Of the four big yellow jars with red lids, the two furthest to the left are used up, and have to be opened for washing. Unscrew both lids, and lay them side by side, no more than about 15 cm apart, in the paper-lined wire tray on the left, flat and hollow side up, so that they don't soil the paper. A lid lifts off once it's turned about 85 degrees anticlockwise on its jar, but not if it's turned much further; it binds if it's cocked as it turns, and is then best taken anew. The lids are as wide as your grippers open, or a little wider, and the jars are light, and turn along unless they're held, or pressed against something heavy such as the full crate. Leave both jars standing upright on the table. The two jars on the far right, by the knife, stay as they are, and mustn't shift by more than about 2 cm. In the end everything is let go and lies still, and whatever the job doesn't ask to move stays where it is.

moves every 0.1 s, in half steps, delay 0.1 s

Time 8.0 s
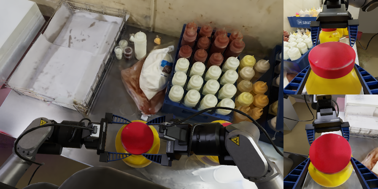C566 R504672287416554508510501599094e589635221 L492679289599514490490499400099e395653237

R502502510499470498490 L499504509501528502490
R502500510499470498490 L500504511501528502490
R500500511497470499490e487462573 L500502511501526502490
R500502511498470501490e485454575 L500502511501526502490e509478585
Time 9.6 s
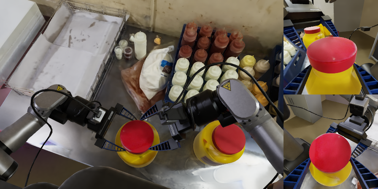C566 R504668290419554475472502596092e585619247 L492679291589514457456499410098e397647268

R499494498 L499504503
R499492498
R499490498e509476505 L499504503
R499490498e509472505 L499504503
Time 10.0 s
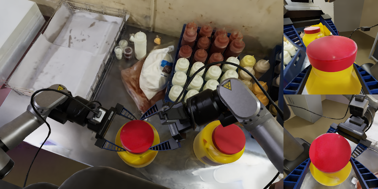C566 R504667290419554475472502596092e585617248 L492679291589514457456499410098e396645269

R502494499 Le492486512
R500492500 Le492486512
R500490500 L499504503
R500490500
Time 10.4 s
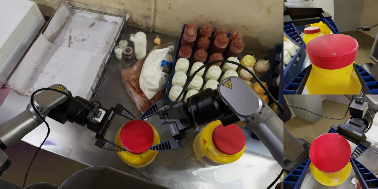C566 R504666290420554475471502596092e586614248 L492679291589514457456499410098e395644271

R500490500
R498490501e506478504
R499492503e504480505
Le495490509
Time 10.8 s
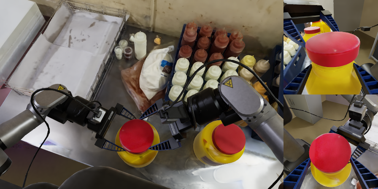C566 R504665290419553475471502596092e587612249 L492679291589514457456499410098e395643271

Le495490509
hold
hold
hold
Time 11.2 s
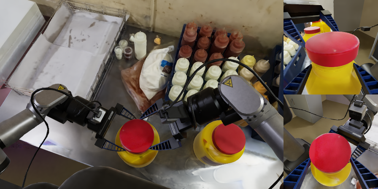C566 R504665290420554475471502596092e587611249 L492679291589514457456499410098e394642272

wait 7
R497490499515496505490 L492502506501500502514
R496478500530490509490 L482500509501500502505
R494476496533488512490 L477498512
R491476495534490514490 L479492511
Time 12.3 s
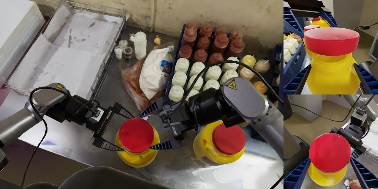C566 R503662290418553479467487593092e589611246 L489680292589516456456498410101e393642272

R491478493533490512490 L479490511487490501500
R490478491533488512490 L480488510474482506500
R486478493533488512490 L481486508469482508500e465474488
R486478493533490512490 L481484508471482508500e466472490
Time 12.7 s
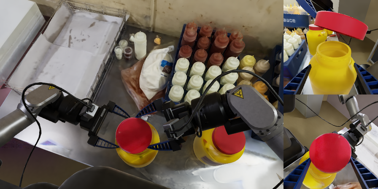C566 R501656289415550485462460584092e593612241 L485678294591514462464486408102e390640270

R486478493533490512490 L480486504470482510460
R488480492533490512490 L481484501469482508460
R486478493533488512490 L484480504471482508460
R486478493533488512490 L486478503469482508465
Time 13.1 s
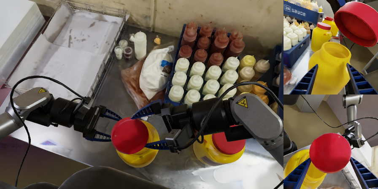C566 R499652288411545490460437567092e594615237 L481676295595513472478464409062e383634267

R487476495534490514490 L487476501469482508477
R489478494532490515490 L488476498471482508492
R493486494557478511490 L492476497471482508500
R497496497577468507490 L495476498471484508500
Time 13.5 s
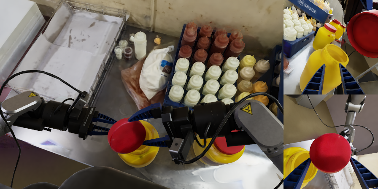C566 R497647287408539493461418541092e595618233 L479672295597514482493443418033e377628263

R497500499547480504490 L497484497482490503500
R496500502543482504490 L500484496484490504500
R498500501561476505490 L503482497479488507500
R498500501554478506490 L502482495480490504500
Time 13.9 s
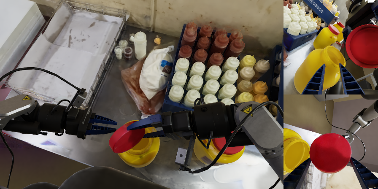C566 R496647287408539493461408494092e593623232 L478668295598517488503432427033e373622261

R500502500547480504490 L502486495480490504500
R498500501549480504490 L503486497481488506500
R498500501545482505490 L505484496484490504500
R498500501538486504490 L504488494486492503500
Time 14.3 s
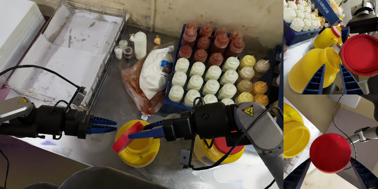C566 R496647287408539493468417454092e591626232 L479666295598519493511423437033e371616260

R500502500534488503490 L505490496486492503500
R499500498534486503490 L505490496486492503500
R497502499529488503490 L505490496488494503500
R498500501527490502490 L503492497488494503500
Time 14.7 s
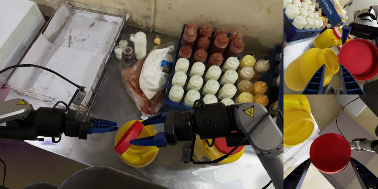C566 R497647287408539494476432431092e590629231 L480664294598522497516418445033e369612260

R498502501525490503490 L503492497490494502500
R498500501525490503490 L502492495490494502500
R500502500515494500490e505492502 L503494497492496501500
Re510486503 L503496497492496501500
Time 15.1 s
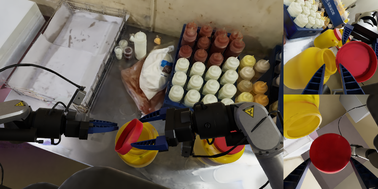C566 R496647287408538494483446418092e588630231 L480663293597523499520416450033e369610260

L506494498490496502500
L505494496490496502500
L505494496490494502500e497492497
L505494496488494503500
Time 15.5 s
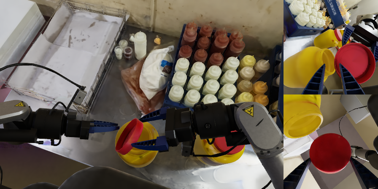C566 R497648287408539494483447417092e590629232 L481662293597525501523413456033e368608261

L505494496490494502500
Re507488501 L505494496490494502500
Re510486503 L503494497492496501500
L501496497
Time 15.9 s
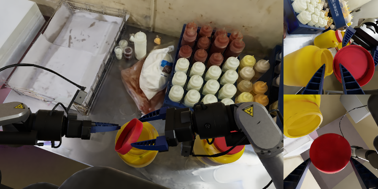C566 R496647287408538494483447417092e590628232 L482661293596527503526411462033e368606260

hold
hold
hold
hold
hold
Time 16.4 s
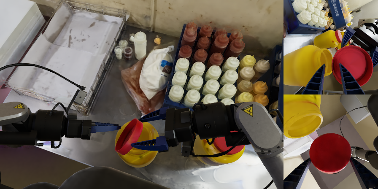C566 R496648287408539494483447417092e590627232 L482660293596527503526411463033e368606260

hold
hold
hold
L508506493
L514512486
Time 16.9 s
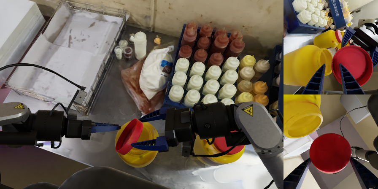C566 R496648287408539494483447417092e591627232 L482661292596527503526411463033e368606261

L519512483
L520510485
L513506490
L510504494499500498500
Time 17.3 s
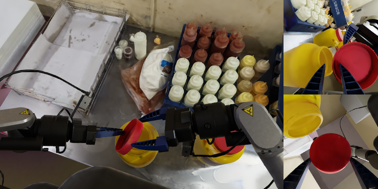C566 R496648287408539494483447417092e591627232 L485663289596527503526411463033e369609261

L513506495
L511504495
L508502494
Re505490502 L506500498499500498467
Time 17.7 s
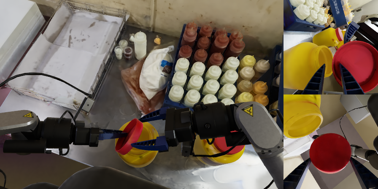C566 R496648287408539494483447417092e591627232 L487664288596527503526411464033e369611261

Re505490502 L504498498499500498467
L501500502500500500482
L501500502500500500495
L501500502500500500495
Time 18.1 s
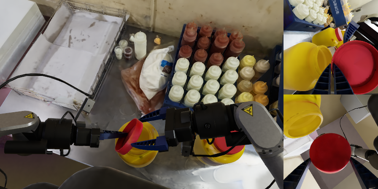C566 R496647287408539494483447417091e591626232 L488664288597526503525410464005e369612261

L498500501500500500495
R500500500500500500514
R500500500500500500511
R500502500500500500509
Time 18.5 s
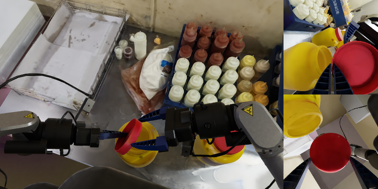C566 R496647287408538494483446417096e591626232 L488664288597526503525410464003e369612261

hold
hold
hold
R504490505 L494492500
R509480507 L488482503
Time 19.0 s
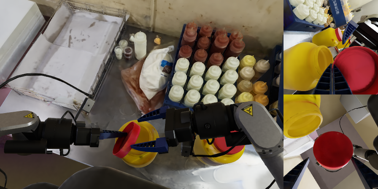C566 R496647287408539494483447417101e591626232 L487664288597526503525410464001e369611261

R512472508 L486478502
R512474508 L486480502
R512474508 L484480502
R512474508 L484480502
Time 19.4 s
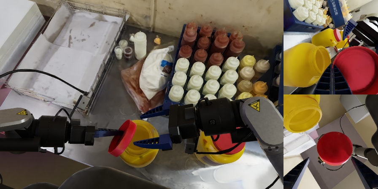C566 R499643289408539494483447417101e592624233 L484660288597526503525410464001e368607260

R507482506 L491488499
R503492503 L497496499
hold
hold
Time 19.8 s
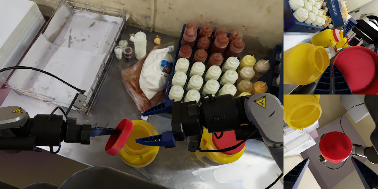C566 R500640289408539494483447417101e593622234 L483658289596526503525410464001e367604259

hold
L498504512502498499499e500504500
L494512544510490503499e503512501
L483524591516478507499e504518505
L472530632521470509499e507526508
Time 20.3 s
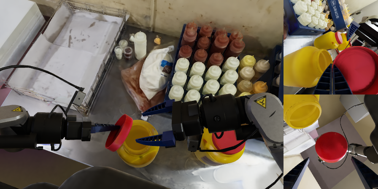C566 R500640289408539494483447417101e593622234 L482660295596527509528412461001e368605259

L456538667527462513499e512534513
L437544690529454518499e515540515
L417548703528448525499e519544520
L399550706525446529499e526548526
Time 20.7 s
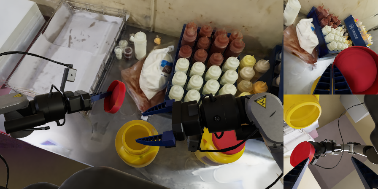C566 R500640289408539494483447417101e593622234 L471669330584533542551425457001e370612262

L382554698522446532499e532548535
L373562680513448538499e537548539
L370570653503450540499e545548542
L363584636493450542499e555550549
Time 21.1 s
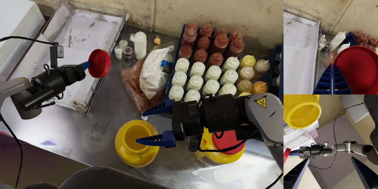C566 R500640289408539494483447417101e593622234 L446681368552543573581448473001e376621268

L379586600484456539499e558540552
L407580564478466535499e558530552
L426580537472474531499e560524551
L445574514468480526499e560518547
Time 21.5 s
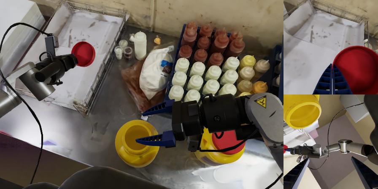C566 R500640289408539494483447417101e593622234 L422699386514563576596474504001e388629278

L466566497466486523499e559512543
L485554485466492518499e555506540
L495544478469496515499e549502534
L502532480474498511499e541500526
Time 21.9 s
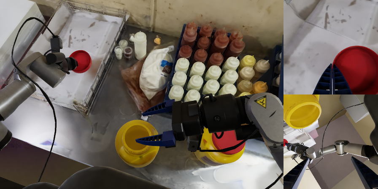C566 R500640289408539494483447417101e593622234 L414713384496581558598493517001e399632286

L506522482481498506499e532500519
L507510491490500502499e518500512
L503504497e508500503
hold
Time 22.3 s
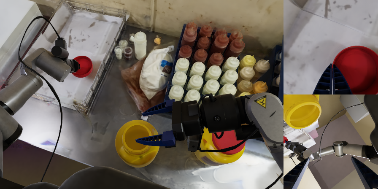C566 R500640289408539494483447417101e593622234 L415717381493587549598499517001e404632290

hold
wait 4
R500500500497516497500 L500510500
R501500502491532495500 L500522500
R500504496491536495500 L502526499
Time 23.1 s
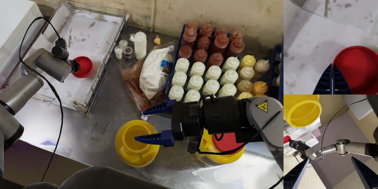C566 R500640291408539502475445420101e595621231 L415718381492587548598499517001e405632290

R500506494491536495500 L502526499
R500504494491536495500 L500524500
R499504492491536493500 L500524500
R498504490491534493500 L500518500
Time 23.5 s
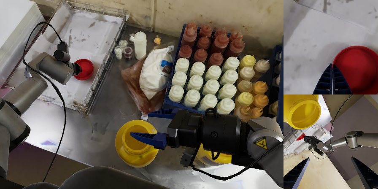C566 R500640292414544525452441436101e601615220 L415723381492587548598499517001e409634290

R498504490491534493500e518448475 L502516499
R496502491460538512500e511468489 L501512502
R493498488429544533500 L503508501
R498502496418548538500 L501502502500498500520
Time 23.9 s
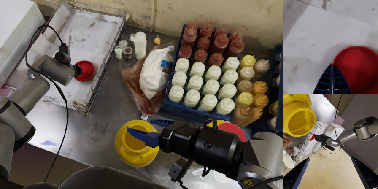C566 R500640290421548538441426469101e604606215 L415726381492587548598499517001e411635291

R497500499418548538500 L500502500500500500520
R497500499428542534500 L500492500500500500513
R498500496437536530500 L500482500
R499500498449528523500 L498482501
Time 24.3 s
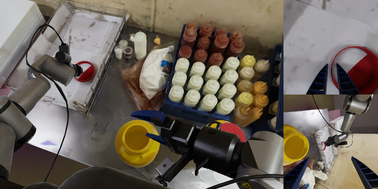C566 R500640290420548537465414536101e605603216 L415725381492587548598499518020e411635291

R499500498455526521500 L497484499
R500502500455528521500 L497486497
R499502498456524520500e499508503 L497486499
R497500499464520517500e499510503 L497488499
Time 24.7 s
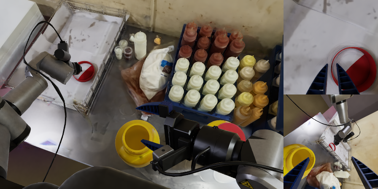C566 R500640290420548536490430570101e605602217 L415722381492587548598499518020e408634290

R498498501467520516500 L500488500500500500540
R498500501471518514500 L499490498500500500540
R497502499473516513500 L497490499500500500540
R499502498475514512500 L497492499500500500540
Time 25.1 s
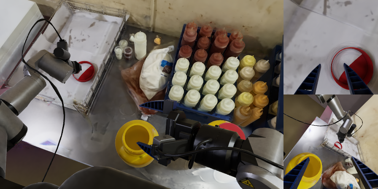C566 R500640290420548536509449586101e605602218 L415719381492587548598499517060e406633290

R500500500477514512500 L498492501500500500535
R500500500478512509500 L499494498500498500518
R500502500485508506500 L499494498500498500505
R500502500486508508500 L500494500
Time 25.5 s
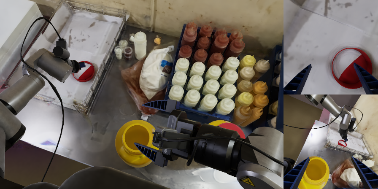C566 R500639290420547536520465592101e605602218 L415718381492587548598499518101e405632290

R500502500482510509500 L497494499
R500502500480512508500 L498494501
R499502498480512508500 L499494498
R499502498481510508500 L499494498
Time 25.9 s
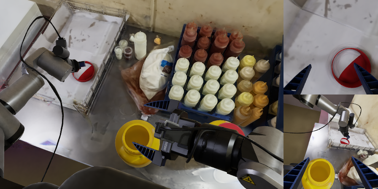C566 R500639290419547536530480593101e605602218 L415717381492587548598499518101e405632290

R499502498482510509500 L500494500
R500500500482512509500 L497494499
R500502500480512508500 L497492499
R499502498483508507500 L499494498
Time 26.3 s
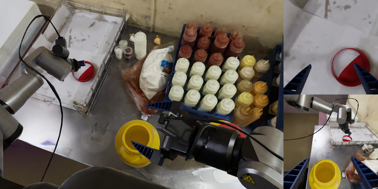C566 R500639290419547536539495592101e605601218 L415715381492587548598500518101e404631290

R499500498491504504500
hold
hold
hold
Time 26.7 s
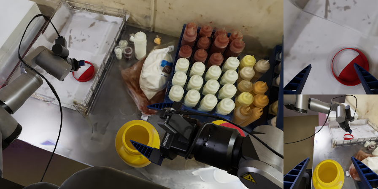C566 R500639290419547536542502591101e605601219 L415715381492587548598499518101e404631290

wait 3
R498502501e499506498
R500500504503500501500e498516496
R503498507504502505500e497532488
R510498513505504507500e494546481
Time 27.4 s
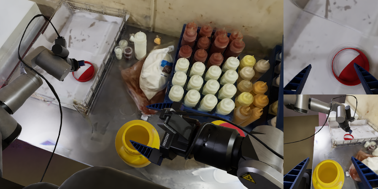C566 R500639291419546536541501591101e604603218 L415715381492587548598499518101e403631290

R518500518505506507500e491558473
R532500526505512507500e487566464
R550504531506518508500e482572451
R571512531503522507500e476576436
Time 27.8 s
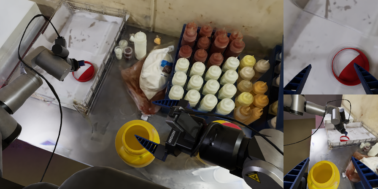C566 R505639294419541543546499589101e602615212 L415715381492587548598499518101e403631290

R595524530500528506500e469574424
R616534526500534504500e462566412
R638550510496540500500e453558402
R654562491490544497500e449546396
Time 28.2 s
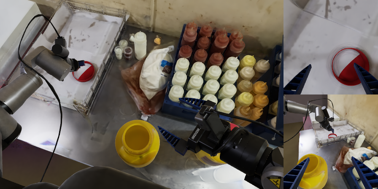C566 R525645300428539558563499578101e596628197 L415715381492587548598499518101e403631290

R663570470487544495500e444532395
R661576449484544492500e442520401
R651574431484542492500e442508407
R634568421482536492500e446500421
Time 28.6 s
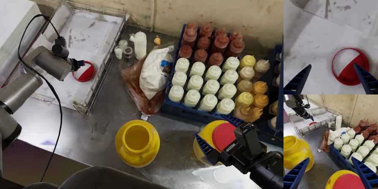C566 R556658293450548573583501556101e585634177 L415715381492587548598499518101e403631290

R613558421482530492500e454496437
R582540436486522493500e466494454
R548524459491514495500e478494472
R521510483497506497500e491498489
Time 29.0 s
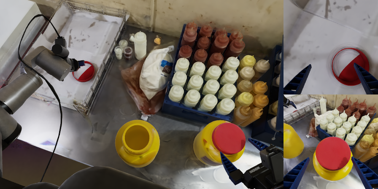C566 R575668279466557575592502540101e577634166 L415715381492587548598499518101e403631290

R507504495
R504502498
R504502498
R503502497
hold
